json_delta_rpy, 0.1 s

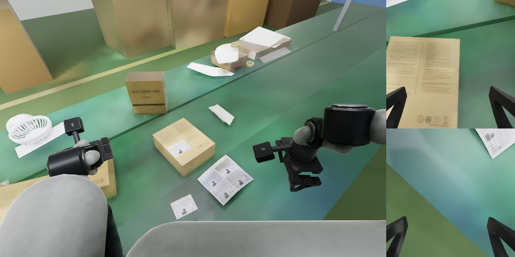R 339 -197 234, -4 -3 -100, 100 -4 -3, 89. L 443 394 200, 67 31 -68, 41 -91 -1, 90. Base. Camera 63 59 693, 70 1 -71, 0 -100 -1

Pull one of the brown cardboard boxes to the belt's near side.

{"left": {"position": {"x": -7.2, "y": 6.8, "z": -2.6}, "rotation": {"roll": 0.0, "pitch": 0.5, "yaw": 0.9}, "grip": 0.99}}
